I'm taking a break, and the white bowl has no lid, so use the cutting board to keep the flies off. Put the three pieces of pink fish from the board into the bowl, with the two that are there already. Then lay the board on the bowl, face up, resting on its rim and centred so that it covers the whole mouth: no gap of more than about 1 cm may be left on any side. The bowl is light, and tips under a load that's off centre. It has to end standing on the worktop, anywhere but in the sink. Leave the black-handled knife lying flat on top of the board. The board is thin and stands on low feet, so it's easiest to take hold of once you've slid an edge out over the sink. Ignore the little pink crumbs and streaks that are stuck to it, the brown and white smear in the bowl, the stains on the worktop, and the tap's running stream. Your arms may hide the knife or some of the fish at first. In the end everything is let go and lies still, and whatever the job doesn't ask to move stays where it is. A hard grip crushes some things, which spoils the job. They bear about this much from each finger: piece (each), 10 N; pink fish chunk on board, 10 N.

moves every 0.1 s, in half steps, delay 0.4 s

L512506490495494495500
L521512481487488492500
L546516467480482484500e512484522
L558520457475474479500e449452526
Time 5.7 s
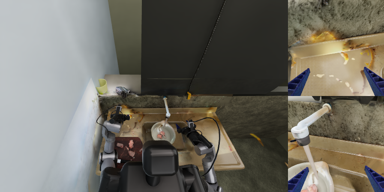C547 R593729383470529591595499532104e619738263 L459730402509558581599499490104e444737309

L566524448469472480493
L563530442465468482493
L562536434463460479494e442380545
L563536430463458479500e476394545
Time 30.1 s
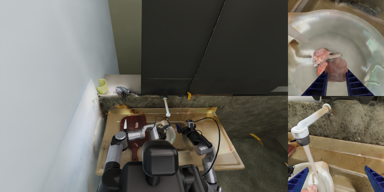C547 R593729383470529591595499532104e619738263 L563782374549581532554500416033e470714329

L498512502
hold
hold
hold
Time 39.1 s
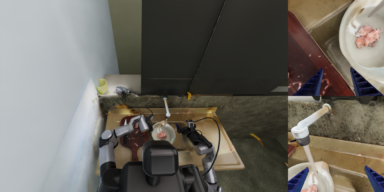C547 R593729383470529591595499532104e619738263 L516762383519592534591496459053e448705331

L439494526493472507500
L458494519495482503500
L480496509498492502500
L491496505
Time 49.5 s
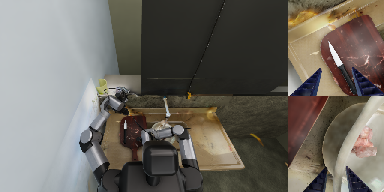C547 R541786361535589531566454560019e572696339 L464725398514593535593500464059e426681323

R500484498500500500489
R505468495
R506460499
R505462497e502456502
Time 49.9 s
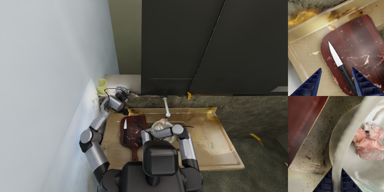C547 R542786361535588531565453559012e572694339 L464725398514593535593500464059e426681323

R502478498e496464501
R501492504
hold
hold
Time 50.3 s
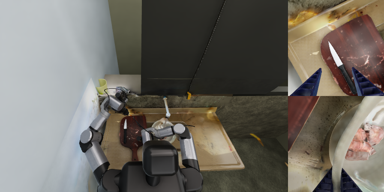C547 R542779360535589530566454560012e573690339 L464725398514593535593500464059e426681323

hold
R516476489495500503490
R528454476490500509490
R548434470488498512490
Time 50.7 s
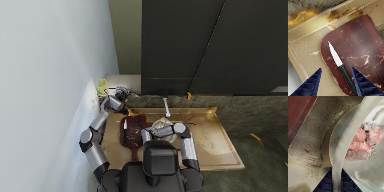C547 R542778360535589531565454560012e574687340 L464725398514593535593500464059e426681323

R561428464486496512490
R579432465488496510490
R587438466492494511490
R600450471495494507490
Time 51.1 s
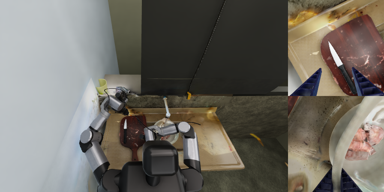C547 R548770356530592525568461562012e584681338 L464725398514593535593500464059e426681323

R606458476495492503490
R611470478495494503490
R613478483497494504490
R616488487500494502490
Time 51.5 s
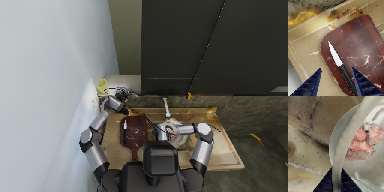C547 R567757350523595520567469567012e607671327 L464725398514593535593500464059e426681323

R617494492500494502490
R619500494500496500490
R618502498500496500490
R620504498500496502490
